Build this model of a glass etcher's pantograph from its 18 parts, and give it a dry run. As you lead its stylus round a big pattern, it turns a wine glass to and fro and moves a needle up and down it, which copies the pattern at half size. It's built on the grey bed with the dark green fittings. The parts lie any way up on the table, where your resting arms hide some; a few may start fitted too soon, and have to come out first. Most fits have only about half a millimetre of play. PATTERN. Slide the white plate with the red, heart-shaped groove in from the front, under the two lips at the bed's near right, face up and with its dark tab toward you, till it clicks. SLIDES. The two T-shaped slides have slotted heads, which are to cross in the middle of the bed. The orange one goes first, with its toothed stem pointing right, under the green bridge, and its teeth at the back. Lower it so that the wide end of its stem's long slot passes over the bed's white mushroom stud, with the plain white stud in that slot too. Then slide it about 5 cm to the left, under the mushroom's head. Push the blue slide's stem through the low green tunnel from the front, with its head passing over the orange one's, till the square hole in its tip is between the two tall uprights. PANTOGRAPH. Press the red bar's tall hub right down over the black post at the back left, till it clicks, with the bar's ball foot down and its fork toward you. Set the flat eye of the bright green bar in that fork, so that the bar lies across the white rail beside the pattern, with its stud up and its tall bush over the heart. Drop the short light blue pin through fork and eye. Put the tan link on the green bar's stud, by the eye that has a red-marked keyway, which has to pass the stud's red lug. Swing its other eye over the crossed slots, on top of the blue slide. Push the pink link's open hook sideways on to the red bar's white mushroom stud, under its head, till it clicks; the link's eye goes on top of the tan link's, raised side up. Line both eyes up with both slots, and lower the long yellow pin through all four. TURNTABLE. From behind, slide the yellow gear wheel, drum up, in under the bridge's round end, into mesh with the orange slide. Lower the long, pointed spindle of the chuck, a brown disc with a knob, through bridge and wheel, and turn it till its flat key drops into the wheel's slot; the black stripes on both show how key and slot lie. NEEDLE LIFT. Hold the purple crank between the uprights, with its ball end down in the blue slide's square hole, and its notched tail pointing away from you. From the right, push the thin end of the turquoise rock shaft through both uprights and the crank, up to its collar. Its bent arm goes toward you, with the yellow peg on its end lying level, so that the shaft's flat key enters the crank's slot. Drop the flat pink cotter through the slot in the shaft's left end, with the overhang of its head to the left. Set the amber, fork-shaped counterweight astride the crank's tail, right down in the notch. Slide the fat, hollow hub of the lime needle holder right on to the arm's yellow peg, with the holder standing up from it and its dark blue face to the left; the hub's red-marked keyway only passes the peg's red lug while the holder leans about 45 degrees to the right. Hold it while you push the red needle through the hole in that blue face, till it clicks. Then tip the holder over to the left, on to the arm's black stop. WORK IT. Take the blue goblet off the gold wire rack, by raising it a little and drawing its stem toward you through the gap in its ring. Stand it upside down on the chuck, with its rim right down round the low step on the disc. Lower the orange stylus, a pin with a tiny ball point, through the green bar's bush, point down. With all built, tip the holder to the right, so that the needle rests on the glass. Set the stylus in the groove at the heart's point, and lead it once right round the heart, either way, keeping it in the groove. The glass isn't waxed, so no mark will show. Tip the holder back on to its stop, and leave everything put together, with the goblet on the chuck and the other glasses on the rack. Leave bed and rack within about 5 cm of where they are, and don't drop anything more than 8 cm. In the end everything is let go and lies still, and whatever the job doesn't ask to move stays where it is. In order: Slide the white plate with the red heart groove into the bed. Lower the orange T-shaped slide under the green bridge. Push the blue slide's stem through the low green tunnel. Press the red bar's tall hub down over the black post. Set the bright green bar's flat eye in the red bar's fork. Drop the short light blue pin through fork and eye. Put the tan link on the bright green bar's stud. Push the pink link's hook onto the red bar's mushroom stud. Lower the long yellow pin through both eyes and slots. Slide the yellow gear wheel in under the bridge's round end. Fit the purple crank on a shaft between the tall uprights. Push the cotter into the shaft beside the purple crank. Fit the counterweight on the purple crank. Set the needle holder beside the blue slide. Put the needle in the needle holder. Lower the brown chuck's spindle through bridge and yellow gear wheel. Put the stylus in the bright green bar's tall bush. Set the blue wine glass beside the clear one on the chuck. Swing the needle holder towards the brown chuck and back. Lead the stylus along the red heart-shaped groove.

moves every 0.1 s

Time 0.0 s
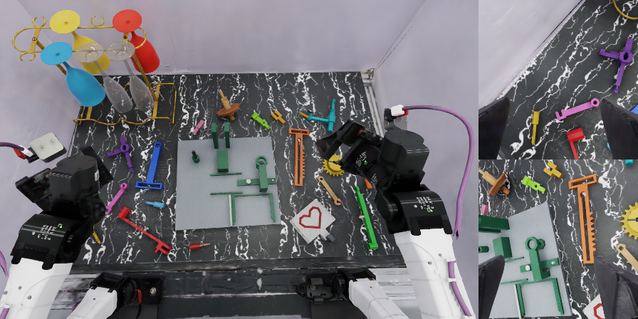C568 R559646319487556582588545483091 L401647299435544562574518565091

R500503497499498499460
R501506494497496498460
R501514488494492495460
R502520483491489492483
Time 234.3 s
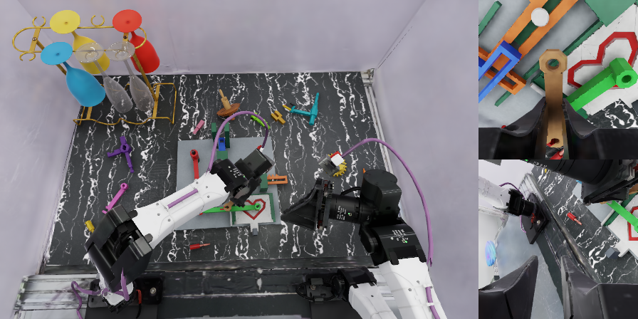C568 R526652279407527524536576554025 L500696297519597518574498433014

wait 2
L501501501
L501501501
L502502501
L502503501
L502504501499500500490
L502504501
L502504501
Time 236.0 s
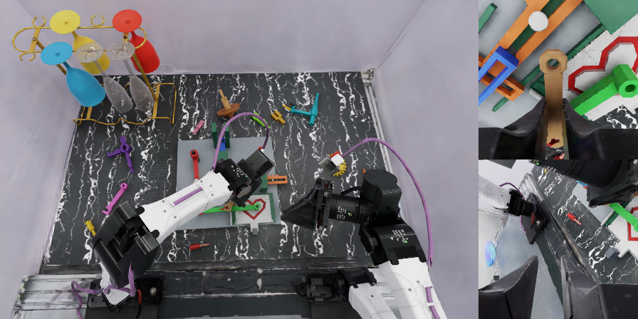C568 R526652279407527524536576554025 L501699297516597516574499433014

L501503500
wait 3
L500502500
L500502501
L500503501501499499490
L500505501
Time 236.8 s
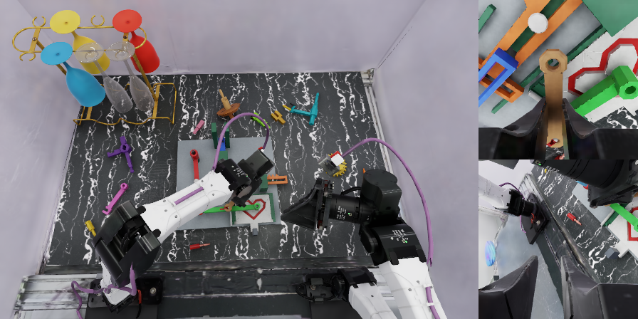C568 R526652279407527524536576554025 L501700298517597516574499433014

L499506500501499498490
L498507499
L497508499501499498490
L496507498
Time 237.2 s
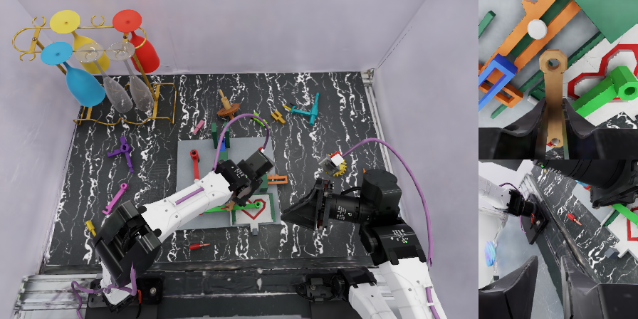C568 R526652279407527524536576554025 L501701298518597518574498433014

L496505498
L496503498
L496501498
L496501497
L496501497
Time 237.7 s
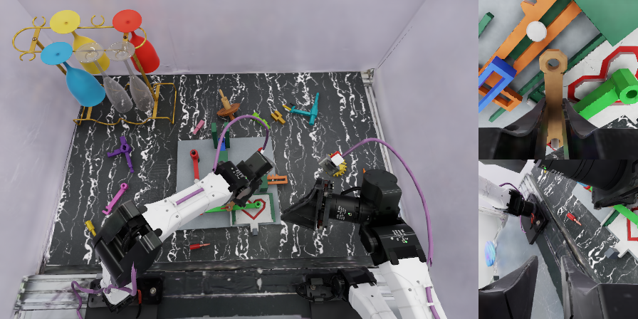C568 R526652279407527524536576554025 L501702298519597518574498433014

L496501497
L496501497
L496502497
L497502497
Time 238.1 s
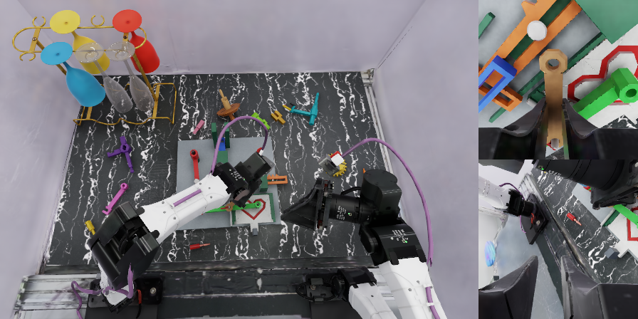C568 R526652279407527524536576554025 L501702298520596519574498433014

L497502497
L497502497
L497502497
L497502497
L496502498499498501490
L496501499499496501490
L495501500500493500490
L495500502501490500490
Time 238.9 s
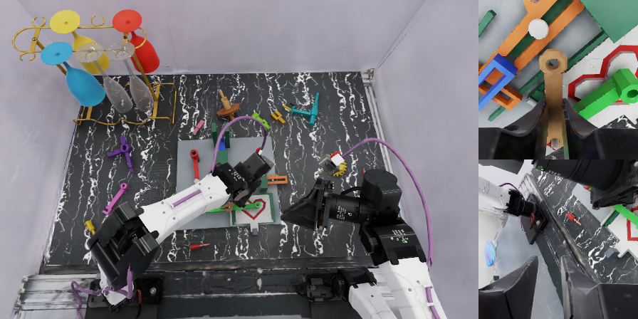C568 R526652279407527524536576554025 L501702298520596520576498435014

L494500503501487499490
L496499505502486499490
L496498506502486498490
L496498506503486498490
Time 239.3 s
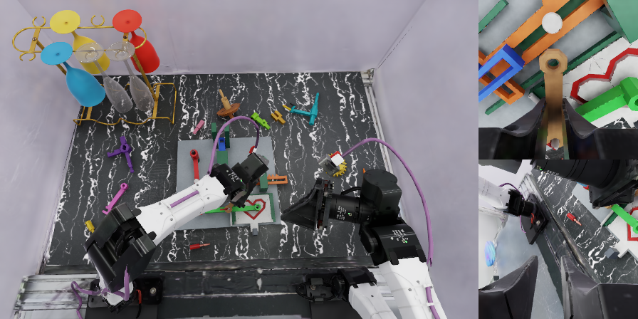C568 R526652279407527524536576554025 L500701298518596522582497443014

L496498506502485498490
L495498506502484499490
L495498507502484500490
L494498507502483500490
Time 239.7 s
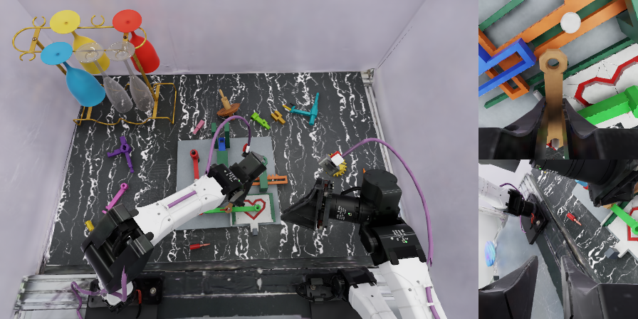C568 R526652279407527524536576554025 L498701299516596525589497454014

L494498506502483500490
L493498506501482499490
L493498505501482499490
L493498505501482500490
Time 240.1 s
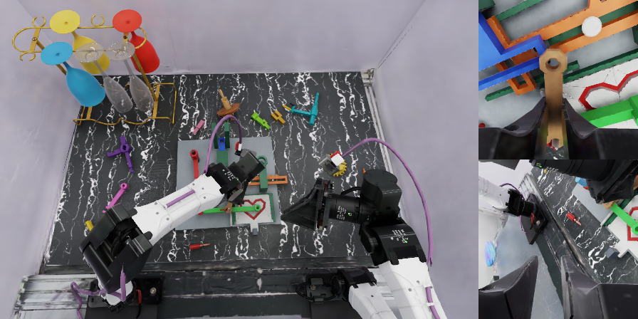C568 R526652279407527524536576554025 L497701300512596527595497468014

L492498504502482500490
L492498504502482500490
L492499503501482500490
L492499503501482500490
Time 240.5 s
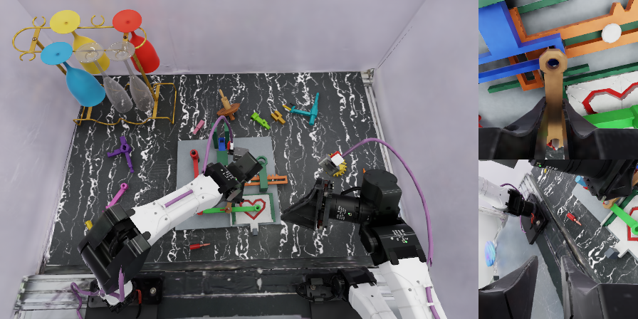C568 R526652279407527524536576554025 L495701300508595529598497482014

L491499502501482501490
L491499502501482501490
L491499501501482501490
L491499501501483501490
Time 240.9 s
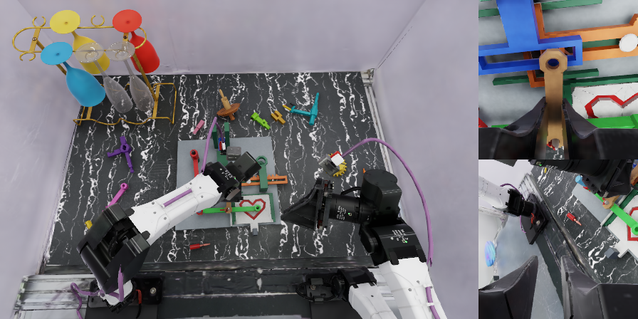C568 R526652279407527524536576554025 L493701300504595530600497497014

L492499501500486501490
L494499501499489501490
L495500501498492501490
L496500501497494501490
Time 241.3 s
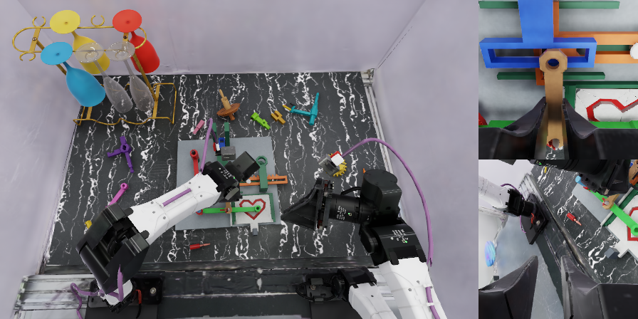C568 R526652279407527524536576554025 L492701300501596529600497506014

L497500502497495501490
L499500503497496500490
L500500505498497500490
L502499506
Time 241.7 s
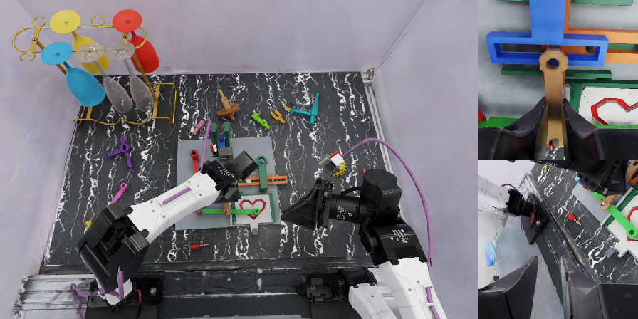C568 R526652279407527524536576554025 L491702299500597526600497510014

L502499506
L502499506
L503499506
L502498506
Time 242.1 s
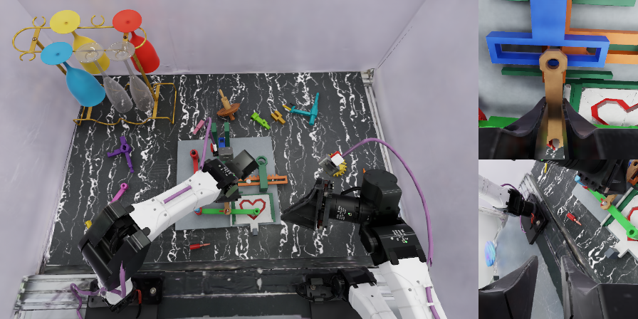C568 R526652279407527524536576554025 L491702299499597525599498510014

L502499505
L501499504
L501499503
L502499503
L502499503
L501499503
L501499502
L501499502
L501499502
L501499502
L501499502
L501499502
L501499502
L501499502
L501499503
L501499503
L501499504
L501499503
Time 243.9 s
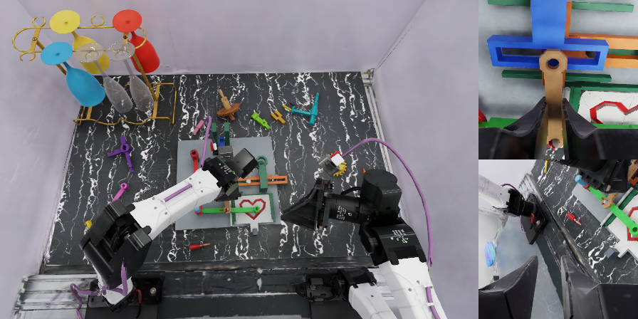C568 R526652279407527524536576554025 L491702300499597525599498511014

L501499503
hold
hold
hold
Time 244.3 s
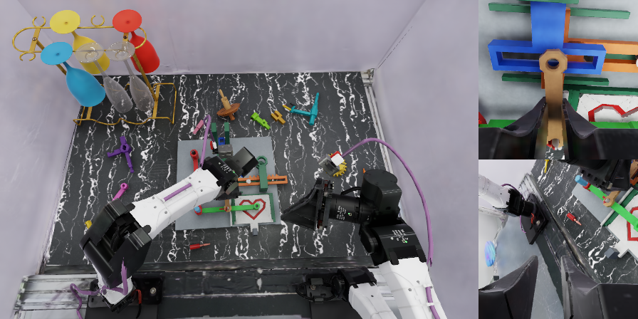C568 R526652279407527524536576554025 L491702301499597526599498511014

hold
L500500498
L500500498
hold
hold
L500500498
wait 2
L500500498500500500530
L499500498500500500530
L499496499501500499527
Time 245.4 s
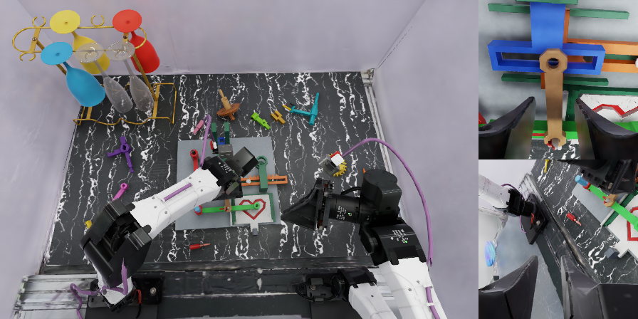C568 R526652279407527524536576554025 L491702301499597526599498511041

L499491499
L499484499503500497500
L499477499504500495500
L499473499505500494500
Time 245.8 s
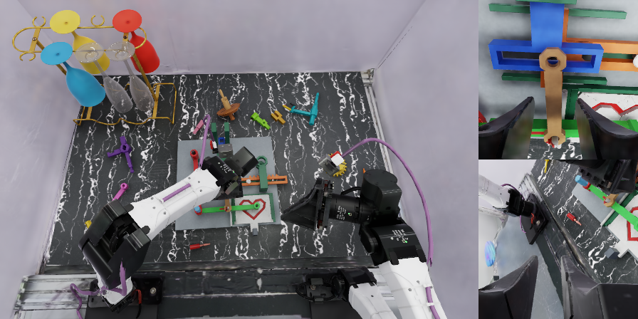C568 R526652279407527524536576554025 L492700302501596527599496511042

L498471498505500494500
L498480496503500496500
L496490496
L495497495
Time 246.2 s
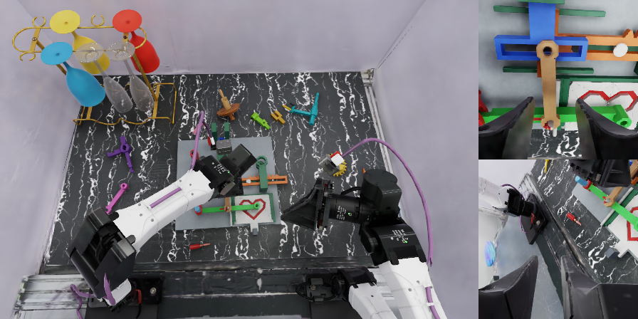C568 R526652279407527524536576554025 L492694302505595531599491511042

L495498495
L496498494
L496498494
L495498495
L495498495
L496499496
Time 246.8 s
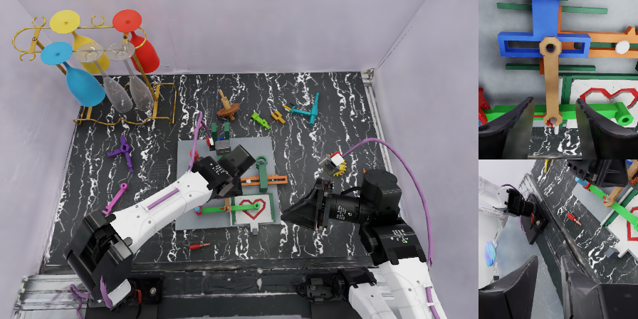C568 R526652279407527524536576554025 L492693302505595531599491511042

L498500497
L499502498
L500502499
L500502499
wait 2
L494500500499502500493
L487498500499504501493
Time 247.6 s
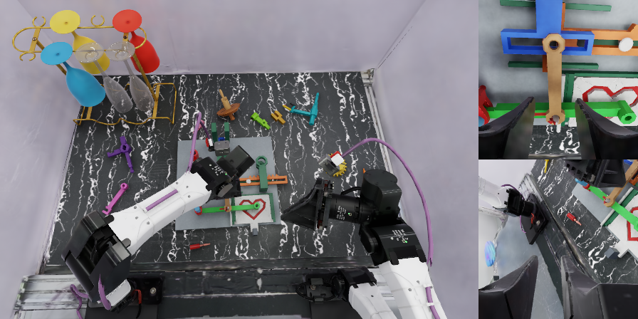C568 R526652279407527524536576554025 L490694301504595530599492511039

L473495500498508502495
L462491502498511503500
L469490502498510502500
L467492502498512502500
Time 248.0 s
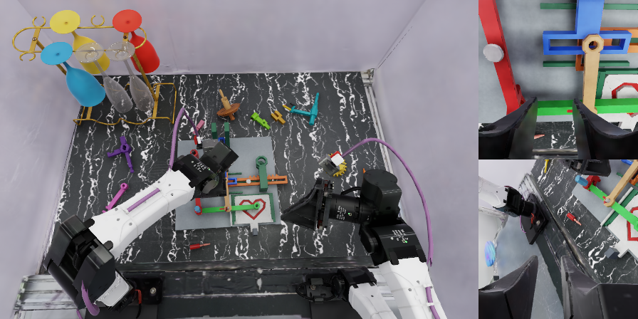C568 R526652279407527524536576554025 L480692301504596528600494506036

L465495500497513503500
L458498498496514504500
L454497500497513503500
L454497501498514502500
